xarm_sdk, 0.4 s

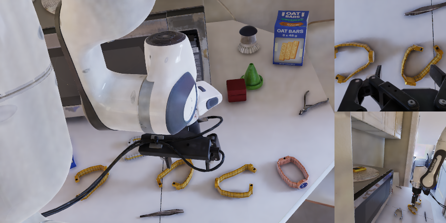R 411 -43 42, 0 0 -100, 4 100 0, 88. Camera -101 -184 691, 71 23 -66, 17 -97 -15
arm.set_servo_cartesian([411.5, -42.6, 42.1, -180.0, -0.3, 177.5])
arm.set_gripper_position(848)

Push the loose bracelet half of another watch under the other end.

arm.set_servo_cartesian([390.1, 2.0, 27.2, -180.1, 0.0, 161.7])
arm.set_gripper_position(850)
